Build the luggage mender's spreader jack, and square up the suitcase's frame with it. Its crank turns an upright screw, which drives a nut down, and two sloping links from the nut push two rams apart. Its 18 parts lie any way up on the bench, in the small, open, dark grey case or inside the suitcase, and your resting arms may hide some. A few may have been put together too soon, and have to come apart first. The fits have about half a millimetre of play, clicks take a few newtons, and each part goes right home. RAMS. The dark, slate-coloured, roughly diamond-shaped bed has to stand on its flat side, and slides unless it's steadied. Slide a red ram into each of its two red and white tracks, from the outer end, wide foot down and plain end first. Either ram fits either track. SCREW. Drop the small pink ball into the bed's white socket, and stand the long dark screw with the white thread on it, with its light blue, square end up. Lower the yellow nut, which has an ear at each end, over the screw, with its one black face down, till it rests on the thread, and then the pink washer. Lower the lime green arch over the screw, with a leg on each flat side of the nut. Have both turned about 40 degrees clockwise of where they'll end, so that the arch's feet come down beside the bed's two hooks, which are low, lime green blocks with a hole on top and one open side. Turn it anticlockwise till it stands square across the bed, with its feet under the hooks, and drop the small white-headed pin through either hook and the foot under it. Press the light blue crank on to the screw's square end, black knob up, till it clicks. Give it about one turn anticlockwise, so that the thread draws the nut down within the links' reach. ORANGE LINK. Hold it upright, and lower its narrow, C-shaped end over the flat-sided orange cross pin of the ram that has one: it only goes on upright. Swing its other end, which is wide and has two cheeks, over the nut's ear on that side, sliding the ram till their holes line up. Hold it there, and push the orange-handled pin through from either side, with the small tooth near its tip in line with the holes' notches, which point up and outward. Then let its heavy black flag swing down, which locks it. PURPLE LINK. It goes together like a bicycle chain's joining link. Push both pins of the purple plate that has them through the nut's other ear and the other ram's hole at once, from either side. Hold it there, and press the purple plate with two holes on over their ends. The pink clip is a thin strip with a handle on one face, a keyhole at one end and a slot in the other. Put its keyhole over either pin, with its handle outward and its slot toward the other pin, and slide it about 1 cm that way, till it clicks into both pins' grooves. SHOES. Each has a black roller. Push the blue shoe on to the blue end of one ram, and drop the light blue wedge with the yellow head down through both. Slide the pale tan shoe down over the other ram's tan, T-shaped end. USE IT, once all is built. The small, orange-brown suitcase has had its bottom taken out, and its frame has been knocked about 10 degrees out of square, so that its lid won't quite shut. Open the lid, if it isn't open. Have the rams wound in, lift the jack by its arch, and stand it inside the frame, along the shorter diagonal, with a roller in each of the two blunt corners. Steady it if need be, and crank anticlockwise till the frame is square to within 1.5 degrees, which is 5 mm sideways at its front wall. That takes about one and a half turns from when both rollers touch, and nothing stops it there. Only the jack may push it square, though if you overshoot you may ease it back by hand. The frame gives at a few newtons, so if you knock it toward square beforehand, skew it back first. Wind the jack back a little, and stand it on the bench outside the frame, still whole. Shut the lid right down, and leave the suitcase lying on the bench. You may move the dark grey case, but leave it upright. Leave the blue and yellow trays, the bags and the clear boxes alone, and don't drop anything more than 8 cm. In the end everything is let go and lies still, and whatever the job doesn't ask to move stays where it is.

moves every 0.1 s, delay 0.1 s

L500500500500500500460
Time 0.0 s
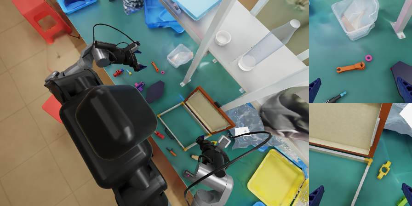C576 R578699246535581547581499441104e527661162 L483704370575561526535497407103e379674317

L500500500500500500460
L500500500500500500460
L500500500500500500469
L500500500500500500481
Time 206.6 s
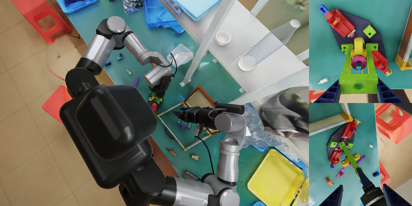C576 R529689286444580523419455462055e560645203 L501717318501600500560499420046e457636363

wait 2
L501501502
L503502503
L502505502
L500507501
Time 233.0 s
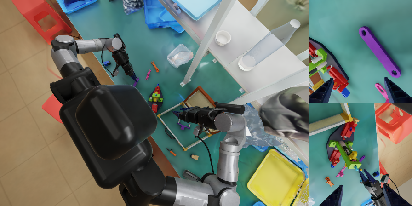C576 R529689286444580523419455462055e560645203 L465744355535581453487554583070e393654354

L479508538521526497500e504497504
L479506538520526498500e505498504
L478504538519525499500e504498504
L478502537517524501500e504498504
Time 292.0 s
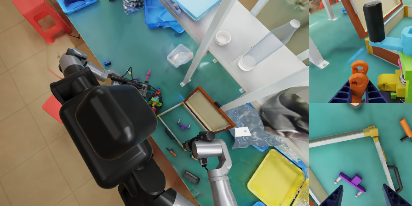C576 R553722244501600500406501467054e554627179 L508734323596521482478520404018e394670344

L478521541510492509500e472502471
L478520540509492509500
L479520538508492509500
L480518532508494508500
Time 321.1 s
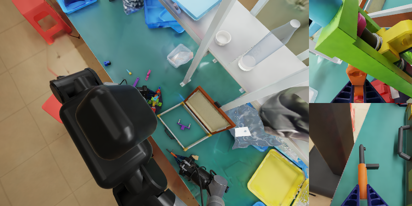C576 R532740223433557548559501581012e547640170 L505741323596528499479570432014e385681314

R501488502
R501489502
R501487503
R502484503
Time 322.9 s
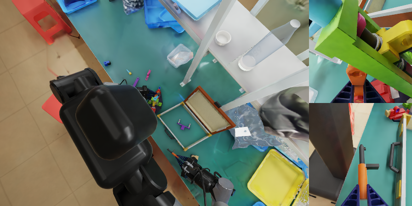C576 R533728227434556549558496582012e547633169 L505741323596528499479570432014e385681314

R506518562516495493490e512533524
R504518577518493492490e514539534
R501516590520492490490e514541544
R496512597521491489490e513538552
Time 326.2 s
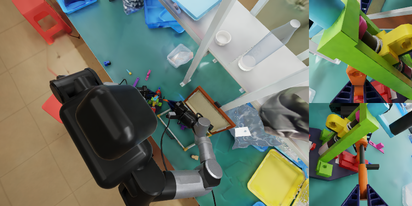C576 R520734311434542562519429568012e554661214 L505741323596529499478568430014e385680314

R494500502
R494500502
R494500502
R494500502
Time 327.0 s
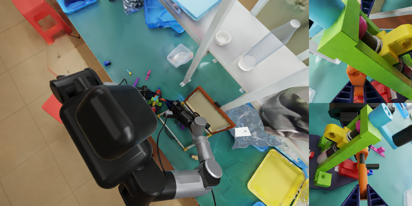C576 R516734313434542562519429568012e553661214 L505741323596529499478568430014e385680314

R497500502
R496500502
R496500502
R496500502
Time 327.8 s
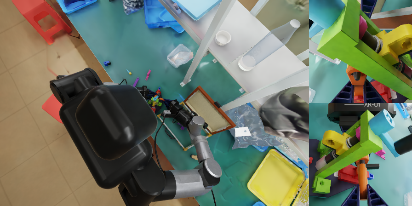C576 R513734314434542562519429568012e553662214 L505741323596529499478568430014e385680314

R497500502
R496500502
R497500501
R497500501
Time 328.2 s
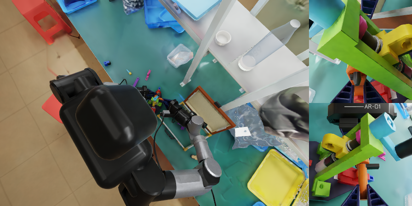C576 R512734314434542562519429568012e553662214 L505741323596529499478568430014e385680314

R497500502
R495500502
R495500502
R496499501
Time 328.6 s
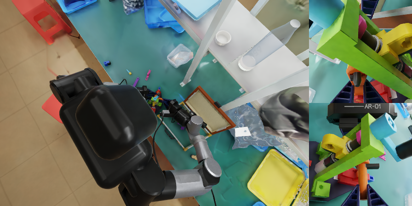C576 R512735314435543563519429568012e553662214 L505741323596529499478568430013e385680314

R496499501
R496499501
R496499501
R496499501
R496499501
R496499501
R496499501
R496499501
R496499501
R496499501
R496499501
R496499501
R497499501 L500500500
R498499501
R499500500 L499500500
R500500500 L499501501
R500500501501499500514 L499501501500500500514
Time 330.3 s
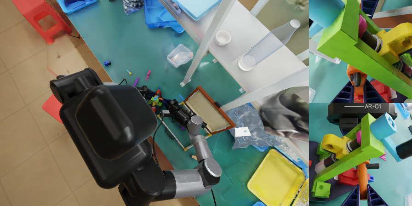C576 R512735314434543562519429568012e553662215 L505741323596529499478568430013e385680314

R500500501501499500509 L499501501500500501509
R500499501501500500506 L499500501500500501507
L501497502
L501497502
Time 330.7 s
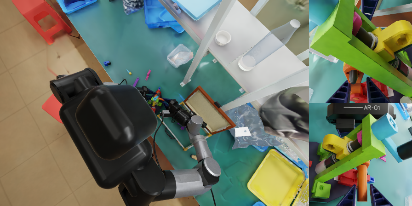C576 R511735314434542562519429568020e553662215 L504742322595531498477567430022e384680315

L501498502
R503499498 L498497502
R505498496 L495497501
R504497496 L494497500
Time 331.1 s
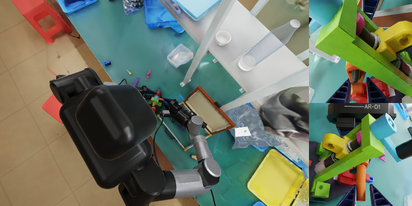C576 R513734314434542562519429568020e553662214 L503742323595530498478568430022e384679315

R503497496 L494498501
R502497496 L495498501
R503497497 L495498501
R501497498 L497498500
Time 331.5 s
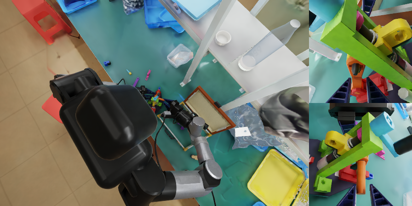C576 R514734312434542562519429568020e554661213 L501741323595530498477567430022e382678315

R502498498 L497498501
R502498498 L497498500
R502498497 L496498501
R502497497 L496498500
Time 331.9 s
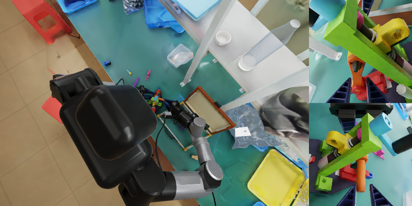C576 R515733311434542562519429568020e554661212 L500740323595530498478567430022e381677314

R502497497 L497498501
R502497498 L497498500
R502498498 L496498501
R502498498 L496498501
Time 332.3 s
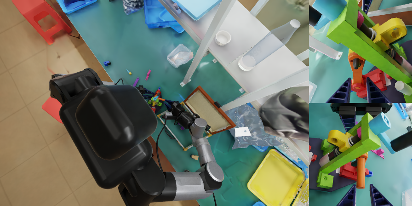C576 R516732310434542562519429568020e554660211 L498740323595530498478567430022e380676314

R502497497 L497498501
R502497498 L497499500
R500498499 L498499500
hold
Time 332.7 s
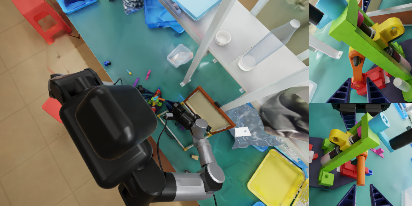C576 R517732309434542562519429568020e555659210 L497740323595530498478567430022e379675314

hold
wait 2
R500500500500500500518
R500500500500500500518
R500500500500500500511
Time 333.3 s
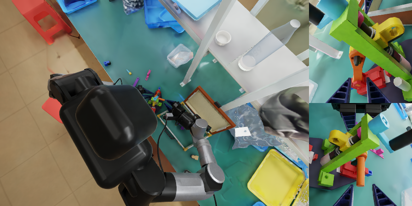C576 R517732309434542562519429568036e555659210 L497739323595530498478568430022e379675314

hold
hold
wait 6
R499499499500499500500e501498500
R495495496500496499500e502496500
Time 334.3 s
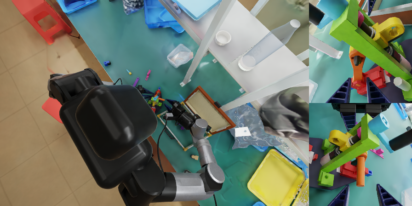C576 R517731310434542562518428567038e555659210 L497739323595530499478568430022e379675314

R490492490500491497500e504493499
R487488485501487495500e505489498
R486486481501485493500e506486497
R485486475501482491500e507483496
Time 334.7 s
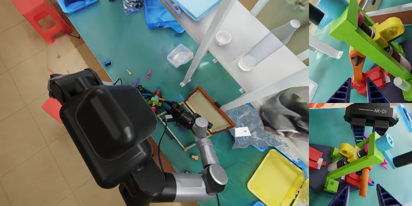C576 R512727303427547551502428569038e557655210 L497739323595530499478568430022e379675314

R487487469500479488500e507481496
R493490465499478486500e507479495
R499492463498478484500e507478494
R507496461497479481500e506477493
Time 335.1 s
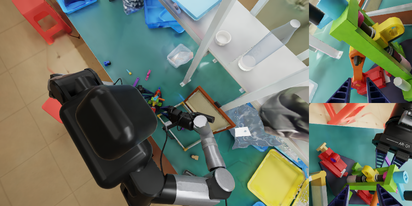C576 R509724289426562526466432565038e559647208 L497739323595530499478568430022e379675314

R516497462498480478500e506476492
R526498464497481476500e505475492
R534497469497483475500e504476493
R540495475498486474500e502478493
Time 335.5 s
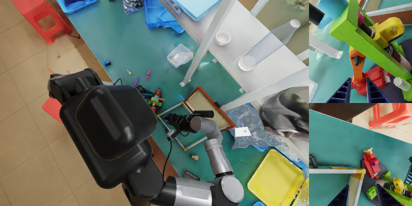C576 R519724273448585505429454554038e561637205 L497739323595530499478568430022e379675314

R543493480499489474500e501479492
R544490486499490475500e501481493
R542487490500492477500e500484494
R538485495501495480500e499486493
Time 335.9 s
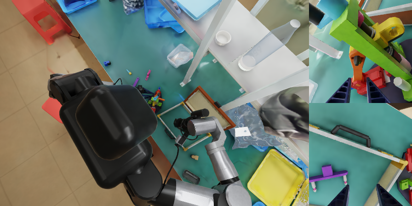C576 R538720267482598498411484543038e562630202 L497739323595530499478568430022e379675314

R531486497501497483500e499488494
R523488500502497488500e499491496
R513493500501498493500e499495497
R506497500500500497500e500498499
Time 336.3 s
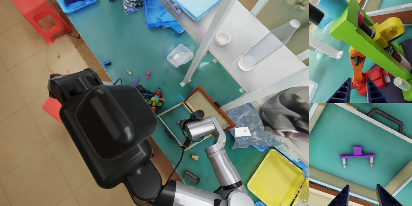C576 R548716266500600500408500539038e562626200 L497739323595530499478568430022e379675314

hold
hold
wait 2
R502518503e501510503
R504559504501501500500e500534510
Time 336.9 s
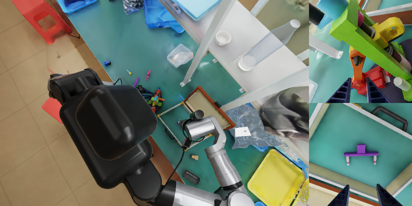C576 R549717267502600500408501539038e561630201 L497739323595530499478568430022e379675314

R499593497e497553513
R492583489497500502500e494547510
R494540491e496523505
R499510497
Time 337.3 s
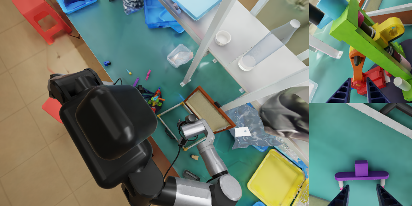C576 R548745266500600499408501540038e561642204 L497739323595530499478568430022e379675314

hold
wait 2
R500505499
R500509499
R500511499
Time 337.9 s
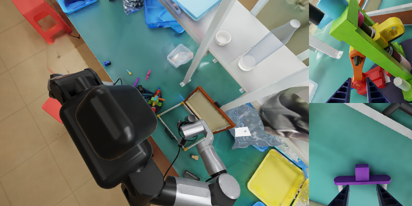C576 R549747266501600500408501540038e560644205 L497739323595530499478568430022e379675314

R500510500
R500509499
R500507499
R500506499
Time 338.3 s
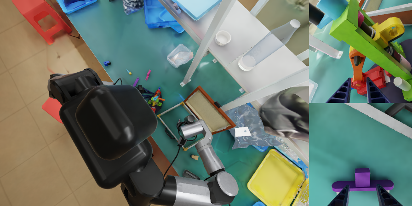C576 R549750266501600500408501540038e560646205 L497739323595530499478568430022e379675314

R500506500
R499506499
R499506499
R499506500e497508497
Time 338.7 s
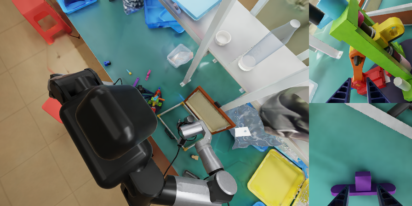C576 R549752266501600500408501540038e559647206 L497739323595530499478568430022e379675314

R500505500e497508497
R500504500
R501503500
R500503500
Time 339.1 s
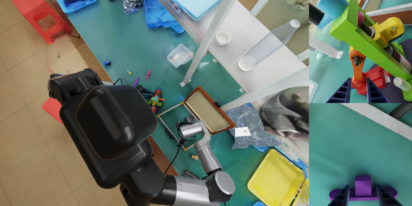C576 R549754266501600499408501540038e559649205 L497739323595530499478568430022e379675314

R500503501
R500504501
R500505500
R500505499
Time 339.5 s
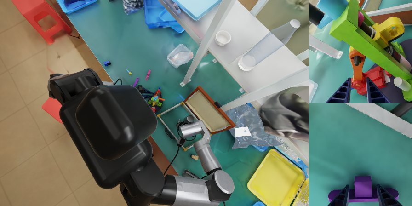C576 R549755266501600500408501540038e558650206 L497739323595530499478568430022e379675314

R499505499
R499504499
R499503499500500499462
R500502500500500499462
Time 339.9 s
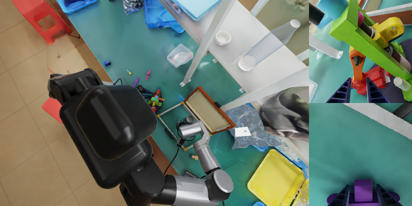C576 R549757266501600500408501540024e558651206 L497739323595530499478568430022e379675314

R498501500500499500476
R499501499500499501479
R499501499500500501479
R499501499500501500479
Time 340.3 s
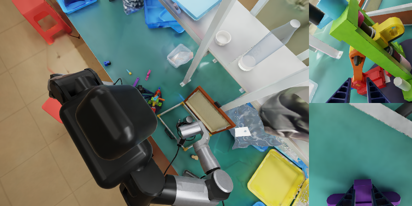C576 R549757266501600500408501539022e558651206 L497739323595530499478568430022e379675314

hold
hold
hold
hold
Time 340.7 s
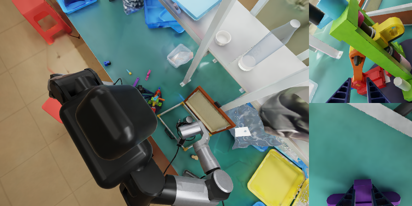C576 R549757266501600500408501540022e558651206 L497739323595530499478568430022e378674314

hold
L500479500500500500540
L500458500500500500540
L502445500500500498527
L501445499500500499508
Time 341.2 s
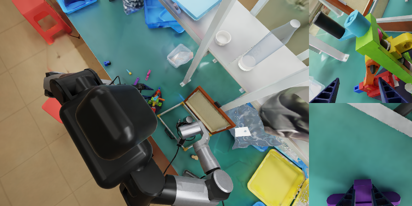C576 R549757266501600500408501540022e558651206 L497726323595530499478568430061e374669315

L501446499
L501446499
L501446500
L501446500
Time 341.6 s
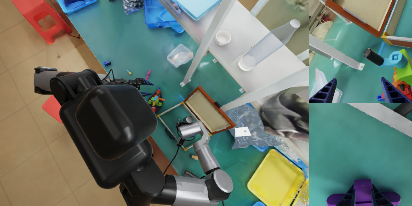C576 R549757266501600500408501540022e558651206 L497705323595531499477567430061e369660317

L501467499
L500489499
hold
hold
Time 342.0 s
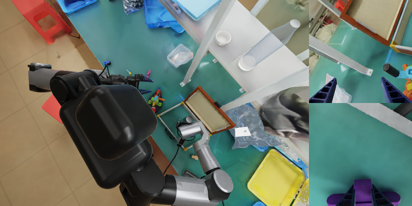C576 R549757266501600500408501540022e558651206 L497697323596530498478568430061e367655319

hold
L501500500e500501500
L502501499497500500500e502503502
L505500497494499500500e504505504
L508501496491499500500e506508507
L512501493488500499500e509511510
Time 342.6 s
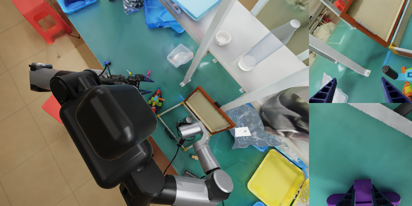C576 R549757266501600500408501540022e558651206 L499697322595530497479562424061e369657320

L514502492486500500500e511513512
L515503490483499501500e513515513
L517503487481500501500e516516515
L519503484480501502500e519517517
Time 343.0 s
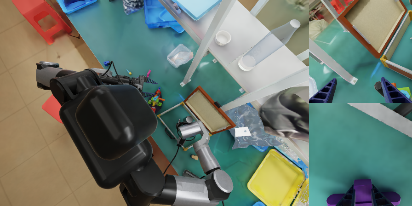C576 R549757266501600500408501540022e558651206 L505698318595529491479541411061e374662326

L520503481478501503500e522517519
L521502478477501504500e524516521
L520503476476502506500e527515522
L519503473476503507500e530513523
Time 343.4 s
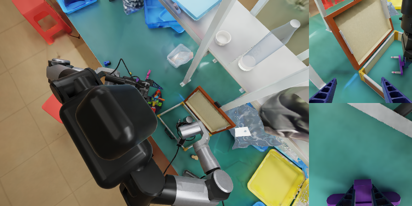C576 R549757266501600500408501540022e558651206 L513700309593530479477506403061e383669333

L518504471476503509500e532511524
L516505469476504512500e535509525
L513505468477504514500e538506525
L510505468479504516500e539503525
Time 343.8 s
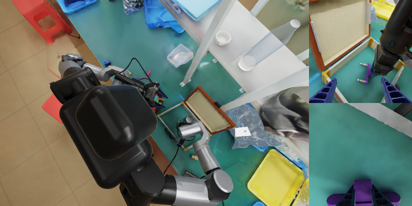C576 R549757266501600500408501540022e558651206 L519702297586535464476467409061e397672343

L507506468481504518500e541500524
L504508471483503519500e542496523
L500509473485503521500e542492522
L496511477488502523500e543488521
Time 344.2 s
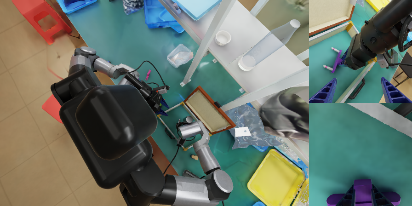C576 R549757266501600500408501540022e558651206 L520705284573547449487437423061e413671352

L494511482491500524500e543485519
L491512487494499525500e542481517
L489512492496497525500e540478515
L488512498499495525500e538475513
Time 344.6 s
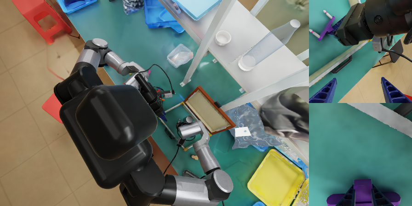C576 R549757266501600500408501540022e558651206 L516709278554564445515428432061e430664359

L486512504502494524500e537472511
L487511510504493523500e534470509
L487509516506491523500e532468507
L488507520508489521500e530467505
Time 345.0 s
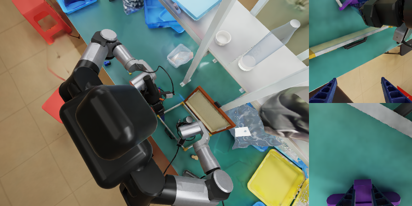C576 R549757266501600500408501540022e558651206 L510714281533581452547442434061e444653363

L489504523510487519500e526467503
L489502526511487517500e523468501
L491499527511487515500e520468499
L492497529511486514500e518468498
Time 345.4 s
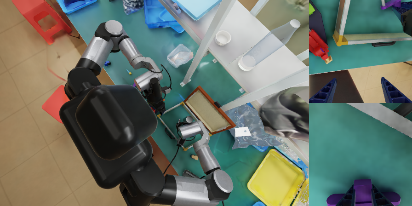C576 R549757266501600500408501540022e558651206 L505715290518593469572466440061e454640364

L493494529512485512500e515470497
L495492528512486510500e513472496
L495492525510487508500e511474496
L496492523509488506500e508477496
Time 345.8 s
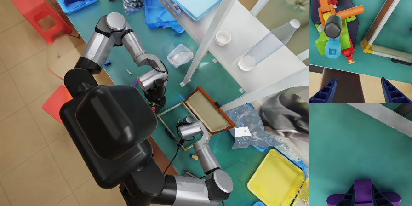C576 R549757266501600500408501540022e558651206 L502712301507599486588487453061e459629363

L496491521509490505500e507480496
L497491517508491504500e506483496
L498493513506493503500e505487496
L498495509504495502500e503491497
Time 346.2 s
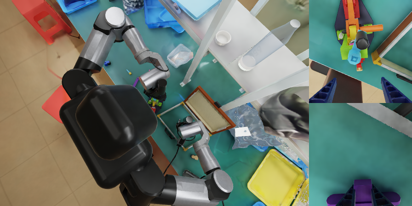C576 R549757266501600500408501540022e558651206 L500709308502600497594497465061e461622361

L499497506503497502500e502494498
L500499503e502497499
hold
hold
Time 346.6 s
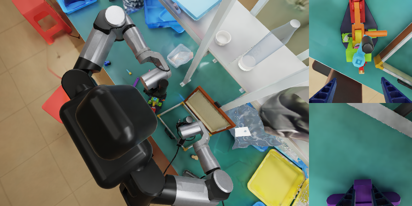C576 R549757266501600500408501540022e558651206 L500708309500600500594500467061e462621361

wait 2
L500514503
L500525504
L498522502
L499518501
